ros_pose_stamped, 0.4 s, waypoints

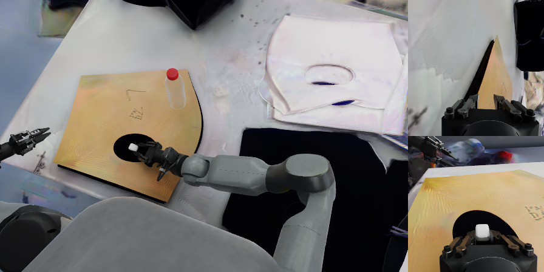R 308 307 20, 8 88 -47, 100 -9 0, 27. L 244 617 78, 82 -40 -41, 37 -18 91, 30. Camera 111 -46 1021, 31 11 -94, 34 -94 0
right_pose: {position: {x: 0.3080, y: 0.3072, z: 0.0197}, orientation: {x: -0.632, y: -0.579, z: -0.380, w: 0.348}}
right_gripper: {position: 0.0274}
left_pose: {position: {x: 0.2436, y: 0.6168, z: 0.0780}, orientation: {x: 0.713, y: 0.444, z: 0.289, w: 0.460}}
left_gripper: {position: 0.0297}

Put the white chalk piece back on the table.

right_pose: {position: {x: 0.3067, y: 0.3011, z: 0.0224}, orientation: {x: -0.631, y: -0.580, z: -0.380, w: 0.348}}
right_gripper: {position: 0.0500}
left_pose: {position: {x: 0.2434, y: 0.6168, z: 0.0782}, orientation: {x: 0.713, y: 0.443, z: 0.290, w: 0.460}}
left_gripper: {position: 0.0299}
